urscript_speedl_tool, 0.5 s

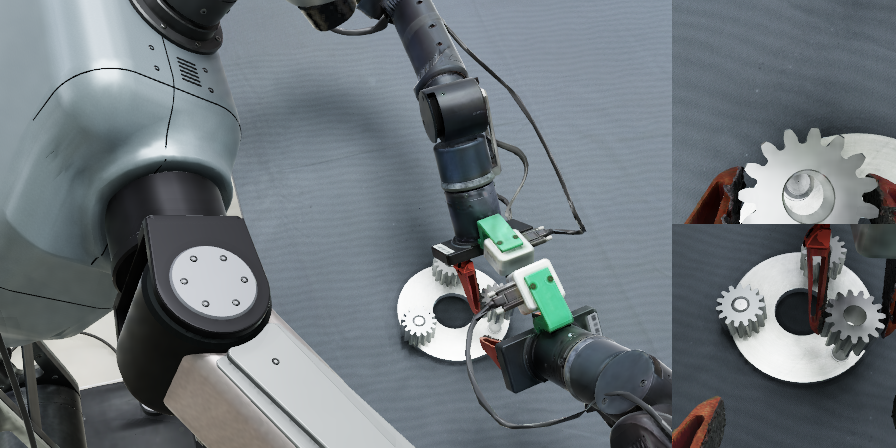R 187 904 510, -31 68 66, 90 0 43, 57. L 186 990 607, 25 76 -59, -92 0 -39, 42. Camera 1049, 0 81 59, 100 0 0

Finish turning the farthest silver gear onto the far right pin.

speedl(in_tool([0.000, 0.000, 0.000, 0.00, 0.00, 0.00]), a=5) # right
rq_move(94) # right
speedl(in_tool([-0.008, -0.003, 0.013, 0.00, -0.03, 0.00]), a=5) # left
rq_move(255) # left
